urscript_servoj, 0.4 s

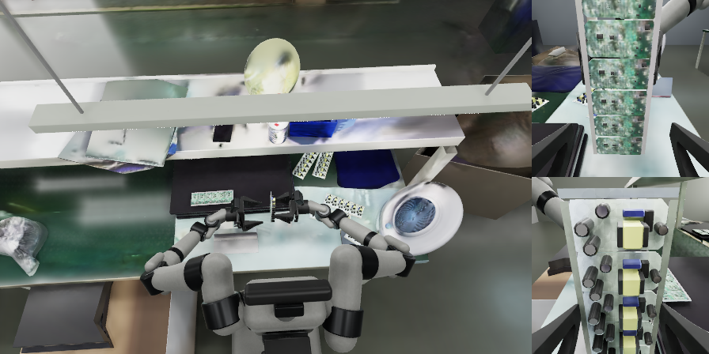R joints -22 52 -51 -99 43 -27 -53, 389 -10 201, 2 100 -1, 100 -2 0, 62. L joints -20 52 -50 -91 46 -33 -61, 387 46 171, -1 -100 0, -100 1 0, 79. Camera -114 50 1323, 50 -3 -87, -7 -100 0
servoj([-0.3795, 0.9086, -0.8933, -1.7339, 0.7555, -0.4653, -0.9249]) # right
rq_move(80) # right
servoj([-0.3412, 0.9113, -0.8661, -1.5846, 0.8044, -0.5814, -1.0726]) # left
rq_move(32) # left

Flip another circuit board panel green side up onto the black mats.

servoj([-0.3795, 0.9086, -0.8917, -1.7339, 0.7576, -0.4683, -0.9300]) # right
rq_move(91) # right
servoj([-0.3429, 0.8879, -0.8694, -1.5844, 0.7839, -0.5719, -1.0519]) # left
rq_move(28) # left
